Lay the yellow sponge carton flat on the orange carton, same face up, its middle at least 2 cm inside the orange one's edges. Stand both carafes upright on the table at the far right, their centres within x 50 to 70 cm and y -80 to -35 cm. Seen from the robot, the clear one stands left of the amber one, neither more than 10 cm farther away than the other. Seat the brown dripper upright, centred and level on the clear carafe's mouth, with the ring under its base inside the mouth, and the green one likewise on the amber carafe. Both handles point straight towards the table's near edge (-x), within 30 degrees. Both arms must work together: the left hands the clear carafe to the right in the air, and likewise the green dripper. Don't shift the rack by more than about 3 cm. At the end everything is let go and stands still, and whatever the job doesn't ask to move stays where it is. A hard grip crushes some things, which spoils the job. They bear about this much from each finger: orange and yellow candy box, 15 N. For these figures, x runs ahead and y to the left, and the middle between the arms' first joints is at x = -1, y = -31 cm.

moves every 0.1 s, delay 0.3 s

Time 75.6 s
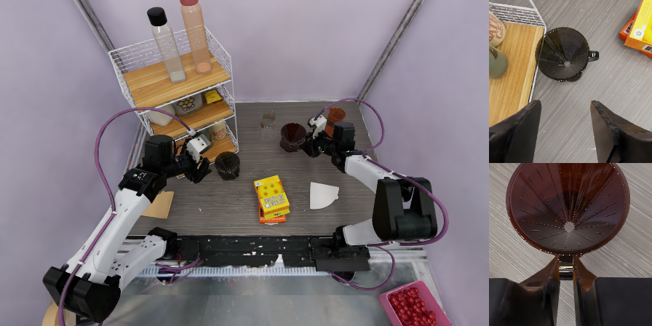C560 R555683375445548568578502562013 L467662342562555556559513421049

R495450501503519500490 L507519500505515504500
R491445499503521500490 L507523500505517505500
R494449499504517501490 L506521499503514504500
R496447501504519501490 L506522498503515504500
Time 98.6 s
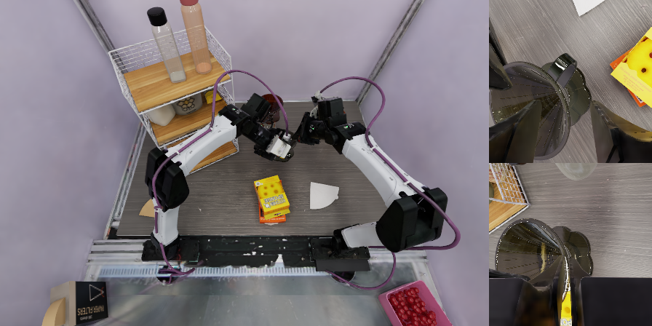C560 R545665370463568564590544505007 L531664354574566486448542425049

R508501487 L485465503
R518502484 L478472502498498500500
R527503484499501499495 L473480500496495501500
R537504494498503499495 L470488497494491500500
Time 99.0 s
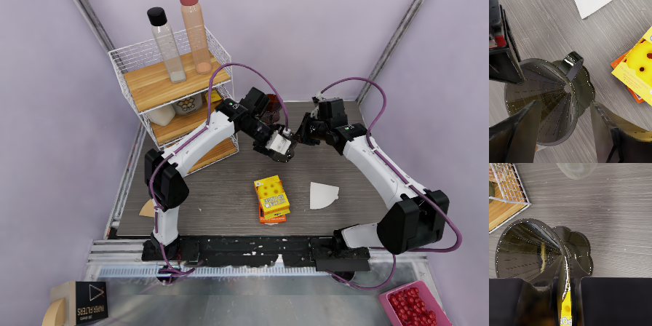C560 R545664368463567564590544506007 L529654355575565487449544426049

R540502505498503499495 L469487495495487497500
R534502511498501499495 L472491493495486496500
R532500518498501499495 L477494497496485494500
R529496524499500499495 L482498503496483494500
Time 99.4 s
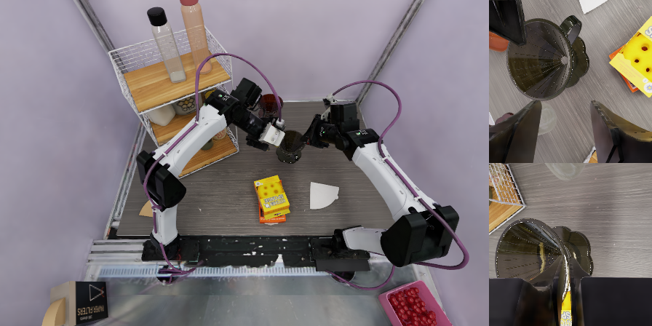C560 R555662367467565568589545501007 L521650354575565489454540421049

R531493529499500500495 L481504505495482494500
R523495521 L487503508497486496500
R523496520499499500495 L486501509498485496500
R523496519499500500495 L485500510499484496500
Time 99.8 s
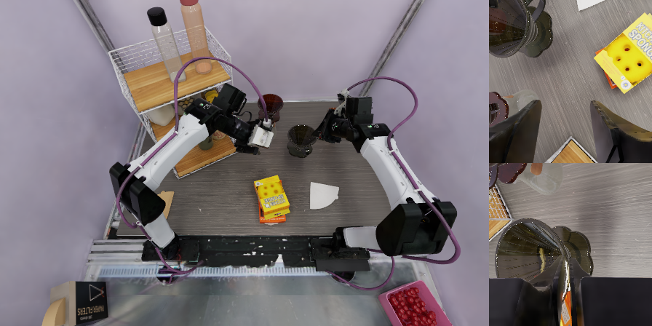C560 R564662373471566569590544496007 L514649349578562495465537414049

R529494525499501500495 L479505507497481496500
R524497521 L482502509499484497500
R525498520499501500495 L483500511499484497500
R525498520498500500495 L482501512499483497500
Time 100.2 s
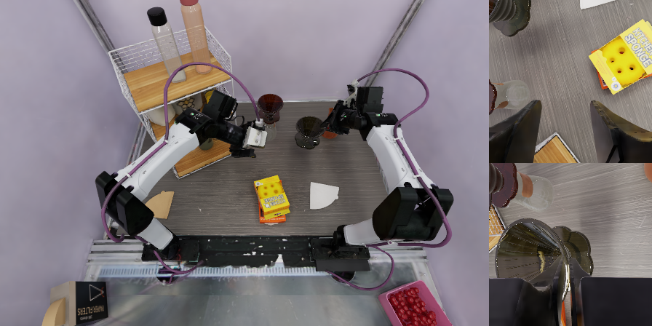C560 R574659382474565571589544492007 L509650347581559502479532408049

R530495526499501501495 L478508510497481497500
R525496521 L481506510498484498500
R526499519498501500495 L482502510499483497500
R524499519498501501495 L482502511499482497500
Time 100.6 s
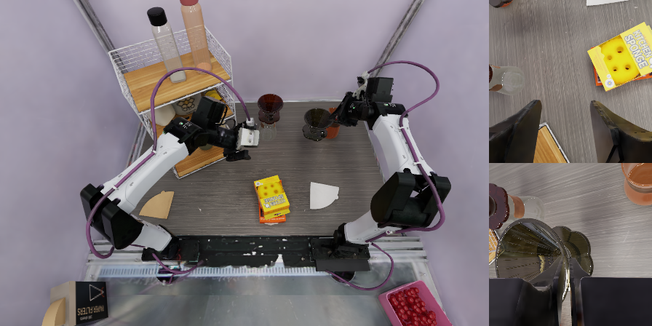C560 R582656390477565573589544489007 L504650346582556511493529405049

R530495526498502501495 L477507509497480497500
R525499519 L481505510498483498500
R527501518498501501495 L481503511498483498500
R526501518497501501495 L480504511498482498500
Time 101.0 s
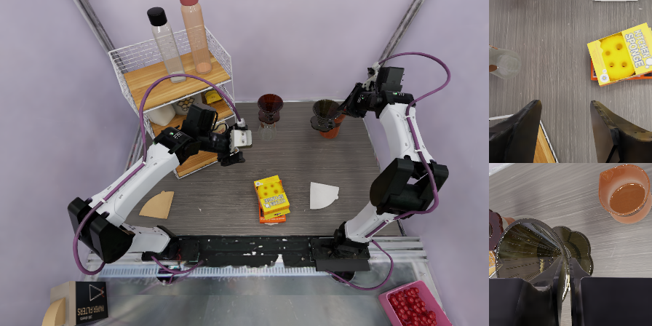C560 R590654398480564575588544485007 L499650344582554520506526404049

R530497524498502501495 L476508509496480498500
R535497528499503500495 L470508508495477497500
R536500525497503501495 L468506507495474496500
R526503517497502501495 L473506509497478497500
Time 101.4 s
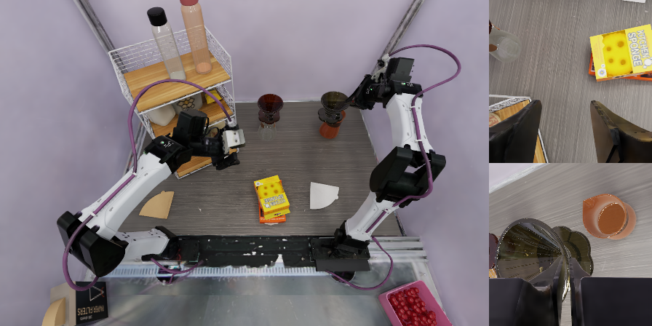C560 R599651406484563576588545481007 L493651343580553528520521404049

R519505510496501501495 L472506508496476496500
R512508503495500502495 L469507508495474496500
R508506501496499501495 L464510507493472496500
R506506500497499501495 L465508507494473496500
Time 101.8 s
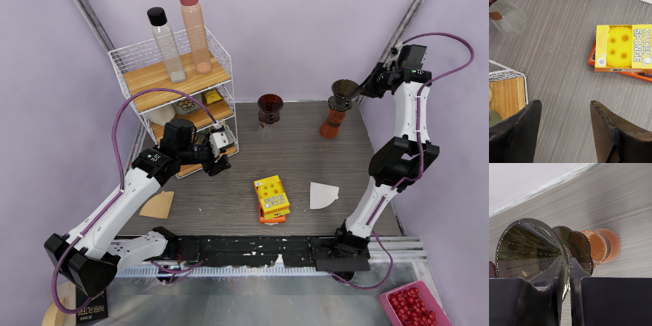C560 R609650415488562578587544477007 L485651340576551540538516409049

R504509496496499501495 L470507508494476497500
R503509496497499501495 L475511507494479498500
R503508497497499501495 L478512507493482499500
R504507498 L479514507494484500500
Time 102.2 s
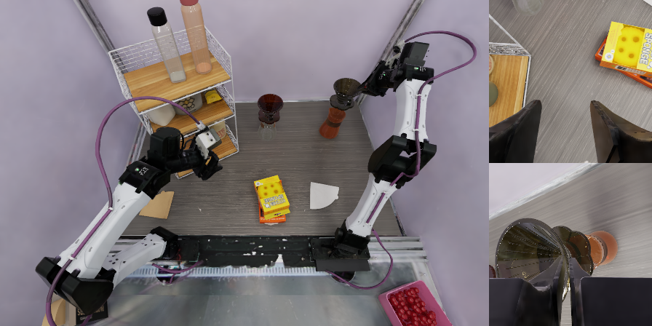C560 R610649415488563577586545476007 L477651339569549554558508419049

R503507498 L480512507495486501500
R502505499 L482512507495487501500
R500503499 L485511507496489502500
R498499500 L486511507496489502500
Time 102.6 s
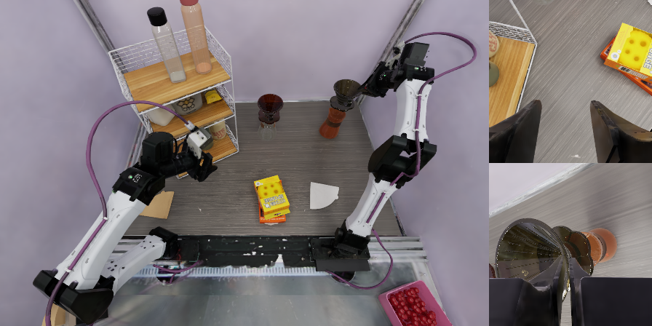C560 R611650415488564576586544475007 L472651338563549560567503426049

R498497501 L485512507496489502500
R499497501 L485512506496490502500
R499498501 L487511507497491502500
L490510508498493502500
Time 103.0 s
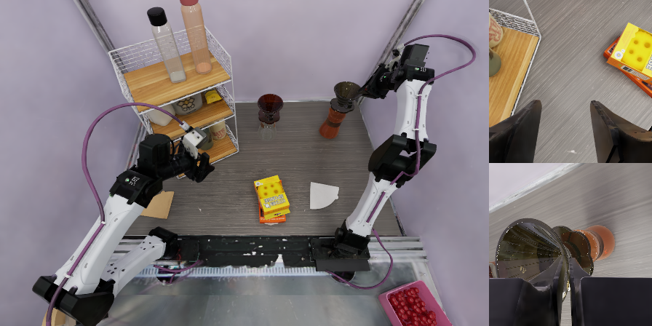C560 R611651415487565575586545476007 L470652338560550562572500430049

L492510508498495503500
L493510509499495503500
L493509509499495503500
L494508508499496503500
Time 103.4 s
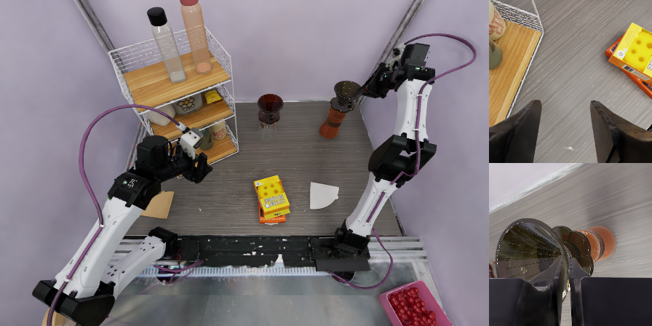C560 R611651415487565575586545476007 L468652337559550564574499433049

L496504507500497501500
L498500505
L500500504
L501498502
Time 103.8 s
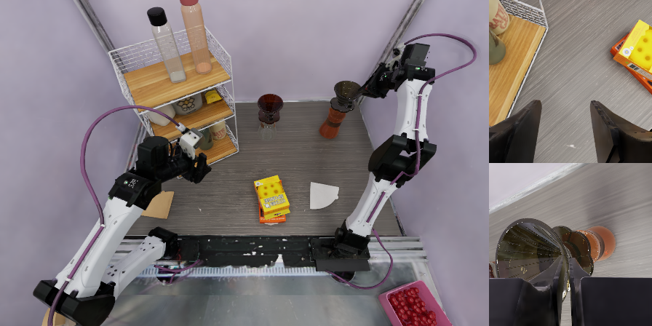C560 R611651415487565575586545476007 L467654338555552565577500436049

L502498502
L501498501
hold
hold
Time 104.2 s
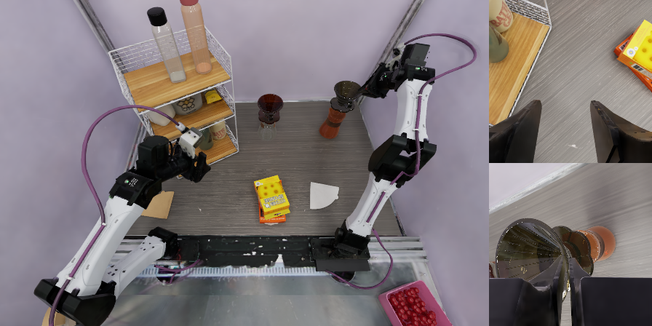C560 R611651415487565575586545476007 L466654339554552566577500436049

hold
hold
R501502500
R500505500
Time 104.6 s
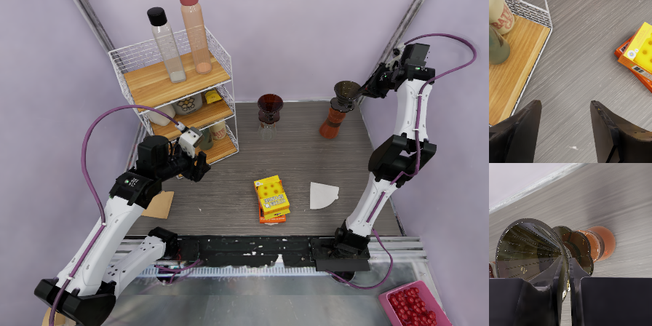C560 R611651415487565575586545476007 L466654339554551566577500437049

R500512501
R499519502
R498522501
R498516501
R499503501505500498495
R498493501507500498495
R498483501507500497495
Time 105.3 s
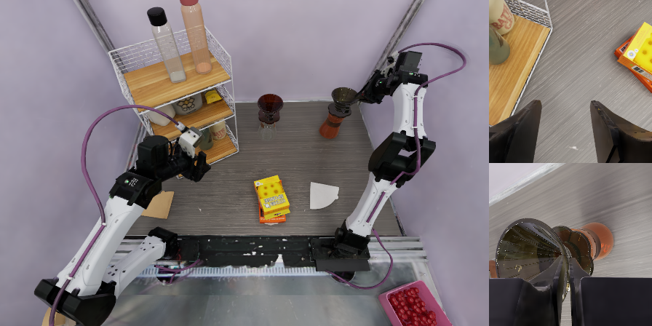C560 R611662415486569571585545474007 L466653339555551566577500436049

R498482499506500498495
R498485499505500498495
R497488498504500498495
R497493497504500498495
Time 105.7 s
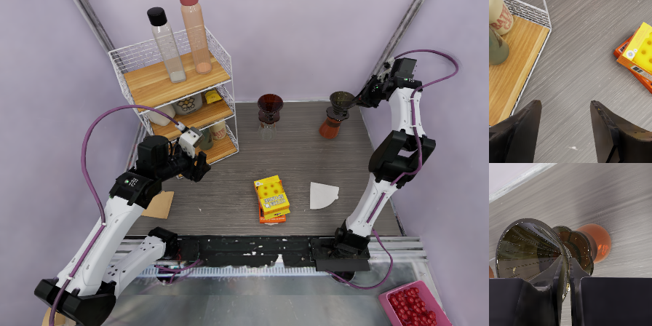C560 R611665416486568572585545474007 L466653339555551566577500436049

R497496496504500498495
R497495496504500498495
R497497496
R497500496
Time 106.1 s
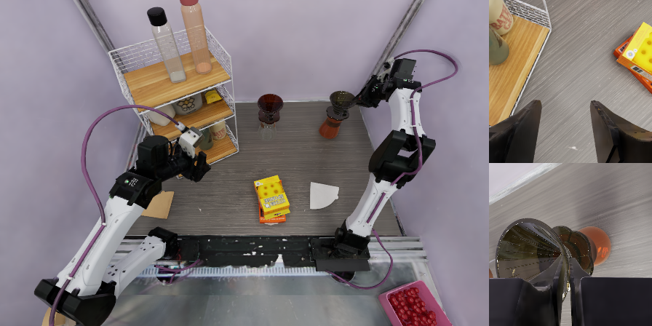C560 R611665416487566574586545475007 L466653339555551566577500436049

R497501495
R497503494
R498505494
R498505494
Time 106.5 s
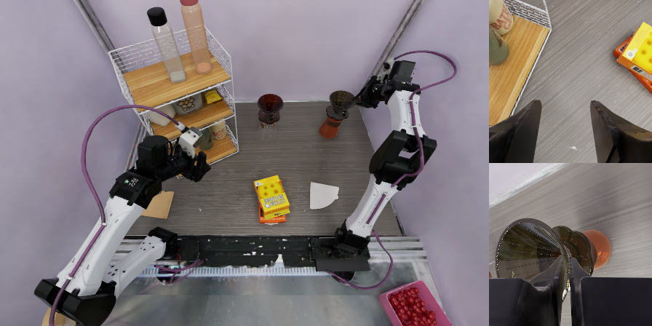C560 R611665417487564576586545477007 L466653339555551566577500436049

R498506493
R498506493
R498506492
R498505492497501499495
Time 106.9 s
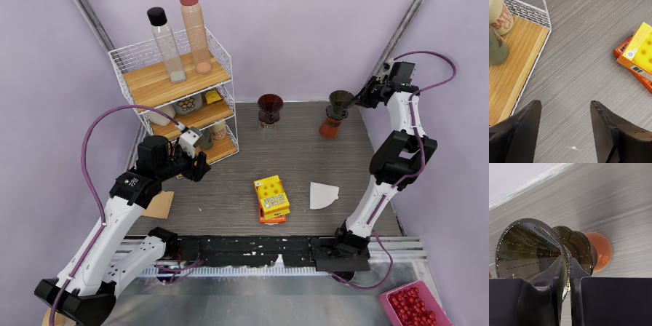C560 R611666417486563577586546478007 L466653339555551566577500436049

R498506492497501499495
R498506492497501499495
R499506492497501499495
R499505494497500499495
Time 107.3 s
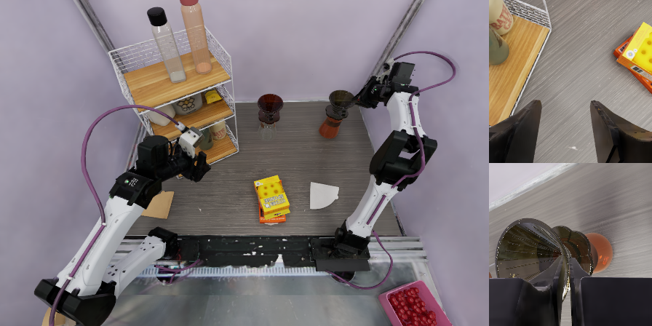C560 R611666417486562577586546478007 L466653339555551566577500436049

R499505495
R499505496
R499505496
R499505496
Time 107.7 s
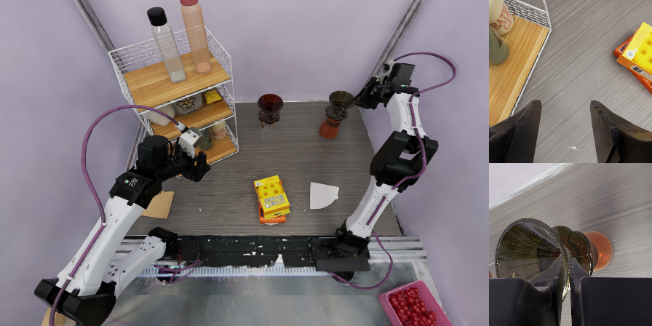C560 R610666416486562577586546478007 L466653339555551566577500436049

R499505496
R499505497
R499504497
R500504498
R500504498
R500504498
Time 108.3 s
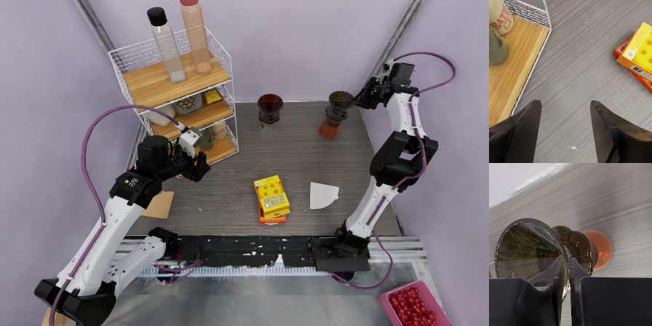C560 R610666416487563577586546478007 L466653339555551566577500436049

R500504499
R500503500
R500503500
R500503500
R501503500
R500503500
R500503500
R500503500
R500503500499501500540
R500503500499501500540
R500500502501500501539
R500490509506500502508
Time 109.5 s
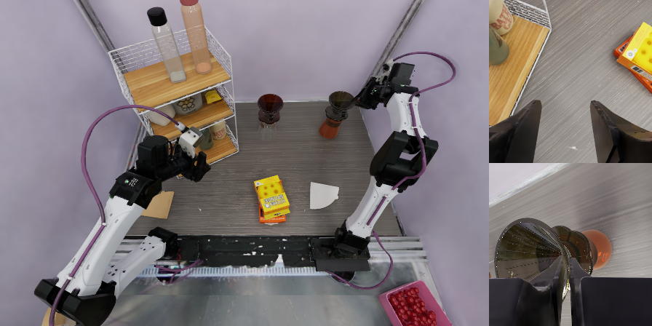C560 R610667415487565575587544477011 L466653339555551566577500436049

R501487511507500501500
R501487511507500502500
R501487510507500502500
R500489509506500502500
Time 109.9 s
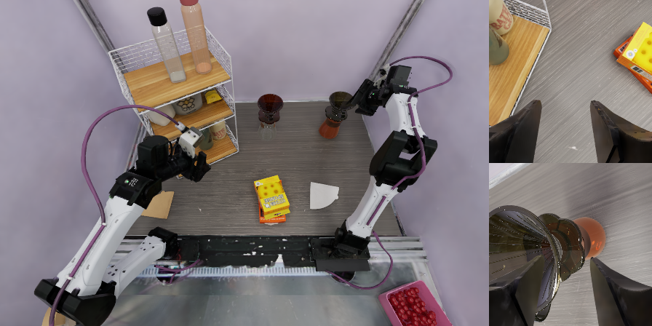C560 R610670412488569571587542474050 L466653339555551566577500436049

R501491506504500501500
R501494503
R501496501
R501497501
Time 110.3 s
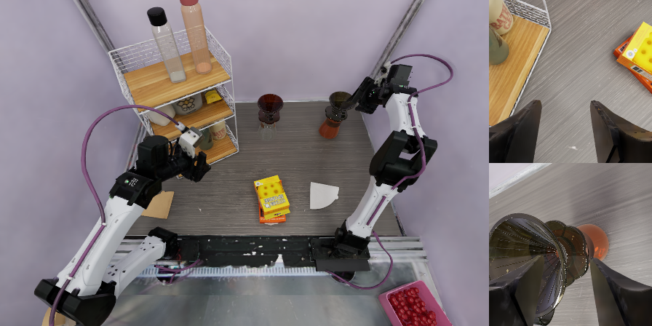C560 R610668415487565575587544477050 L466654339555551566577500436049

R502492498
R502487496
R502475489
R502466482
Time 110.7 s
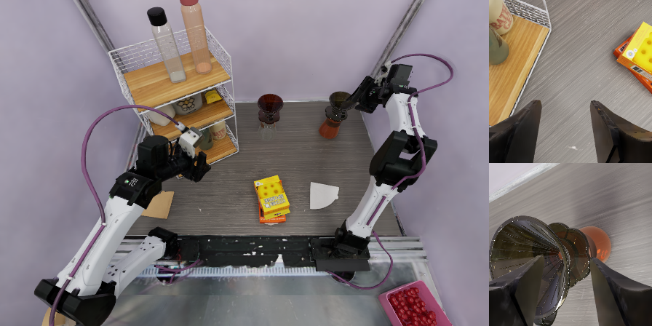C560 R610667415487565575586545477050 L466654339555551566577500436049

R501460470500500497500
R500455461501500495500
R495460450503499490500
R492466445505499486500
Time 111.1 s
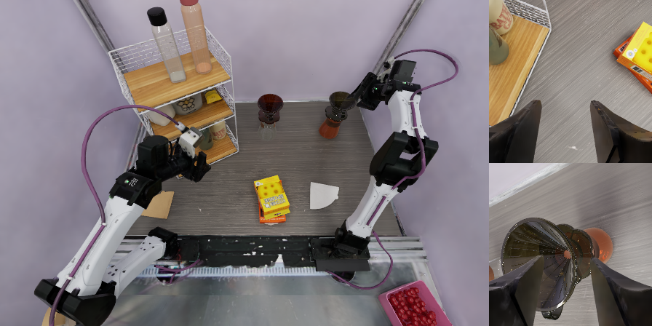C560 R610662415487564576586545477050 L466654339555551566577500436049

R493480451504499486500
R497484457506499484500
R500487461507500482500
R499492458506500481500
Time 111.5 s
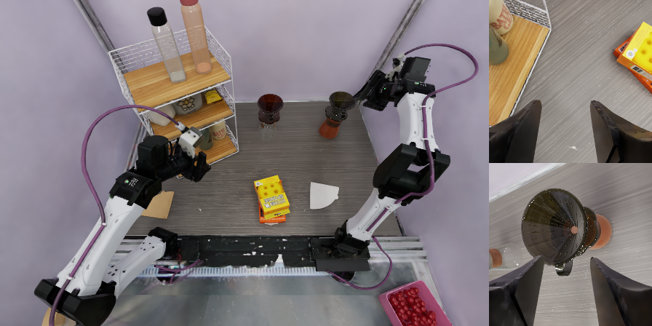C560 R607650400490562578589541480050 L466654339555551566577500436049

R497487456508500479500
R496481457510499478500
R495482458509499479500
R498488471506500483500
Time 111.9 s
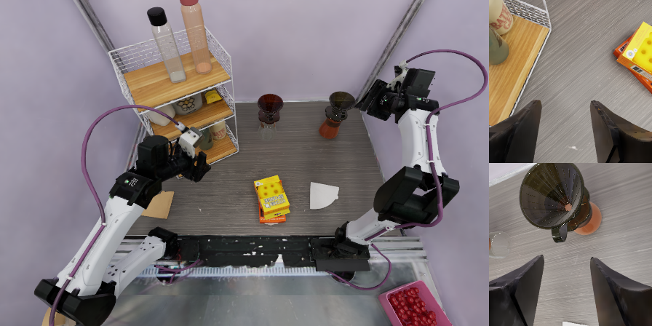C560 R606648387497558581594530482050 L466654339555551566577500436049

R500493475504500485500
R500499479503500487500
R500504476501500488500
R499500477502500488500
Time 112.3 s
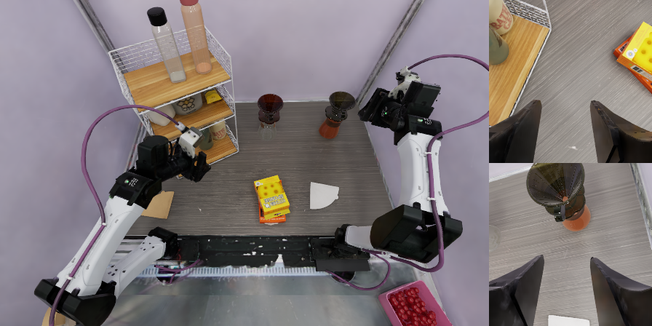C560 R604641377503550587597519486050 L466654339555551566577500436049

R499497481502501489500
R500500485501501490500
R501503487500501492500
R502505488500501492500
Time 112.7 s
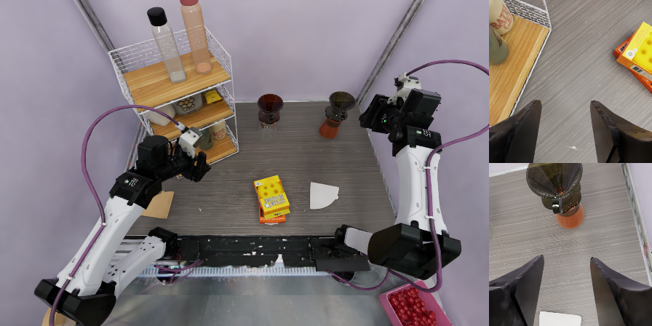C560 R603640371506546589599511488050 L466654339555551566577500436049

R502505487500501493500
R501503487500501493500
R501502489500501493500
R502504493500501494500
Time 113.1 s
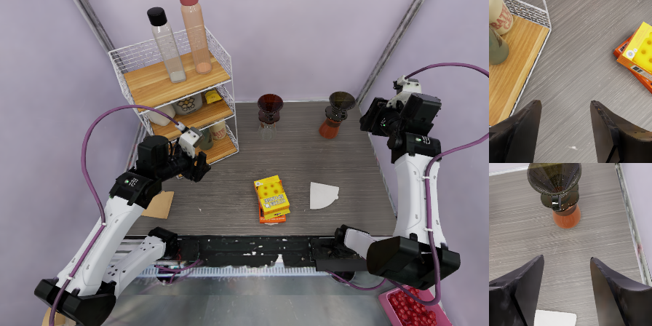C560 R602640368507544589599508488050 L466654339555551566577500436049

R502507495498501495500
R502508496498501496500
R502507497498501496500
R502507497498501496500
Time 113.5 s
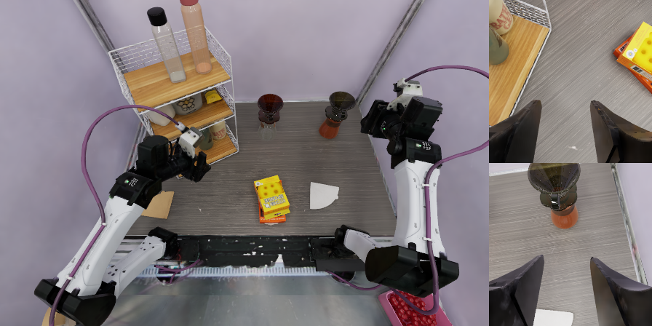C560 R602638366508542590599505488050 L466654339555551566577500436049

R502506497498501497500
R502503498
R502501498
hold
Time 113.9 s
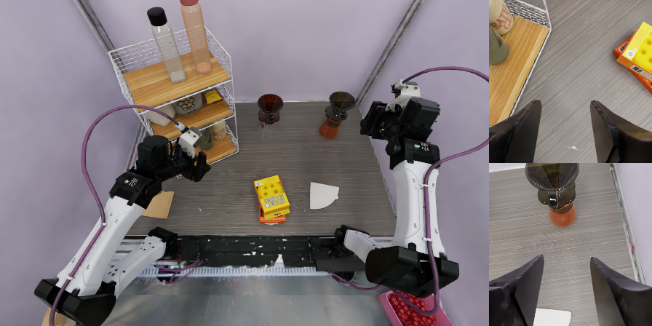C560 R602640366510544589599503488050 L466654339555551566577500436049

hold
hold
hold
hold
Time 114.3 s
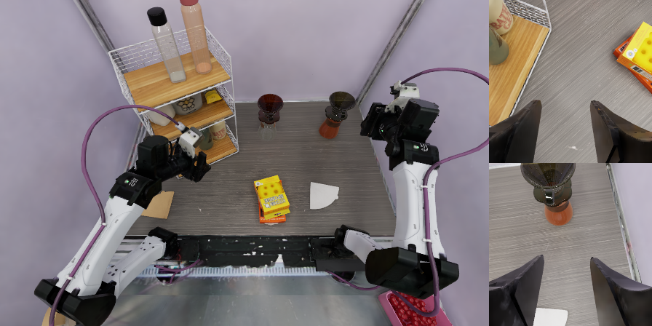C560 R603640365511543589599501487050 L466654339555551566577500436049

hold
hold
hold
hold
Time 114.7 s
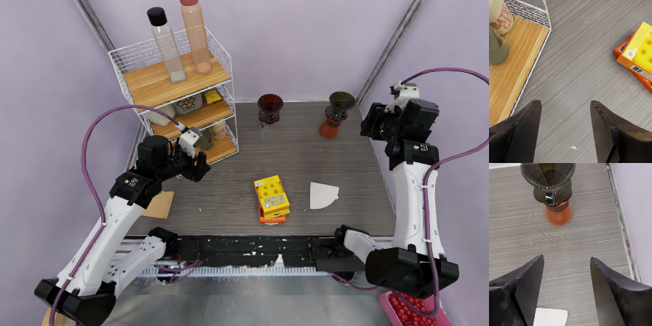C560 R603640365511543589599501487050 L466654339555551566577500436049

hold
hold
hold
hold
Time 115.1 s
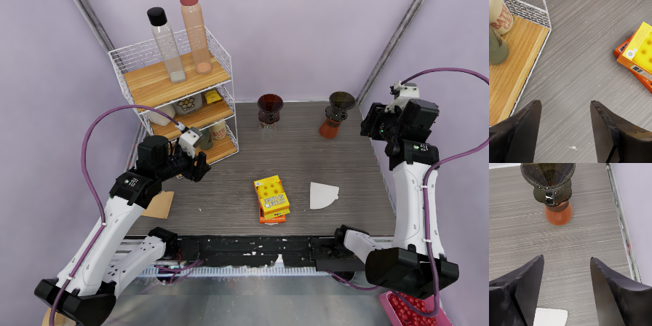C560 R603640365511543589599501487050 L466654339555551566577500436049

hold
hold
hold
hold
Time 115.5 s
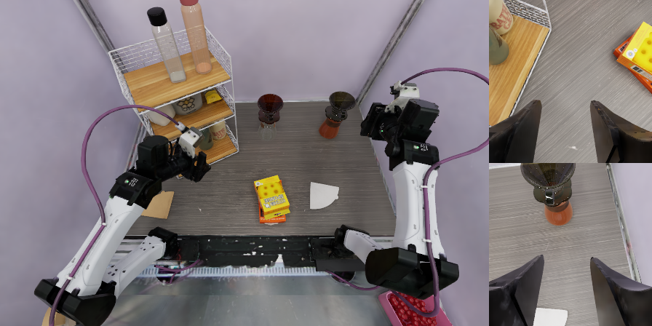C560 R603640365511543589599501487050 L466654339555551566577500436049

done
